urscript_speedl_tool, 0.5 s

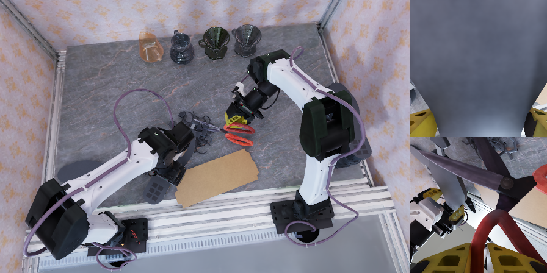R 69 732 299, -66 57 -49, 73 64 -25, 10. L -139 790 153, -8 99 -7, 89 4 -46, 66. Camera 878, -2 94 33, 100 2 0

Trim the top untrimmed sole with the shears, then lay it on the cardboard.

speedl(in_tool([-0.001, -0.001, -0.001, 0.01, 0.00, 0.00]), a=5) # right
rq_move(255) # right
speedl(in_tool([0.011, 0.039, -0.002, 0.01, 0.00, -0.02]), a=5) # left
rq_move(186) # left
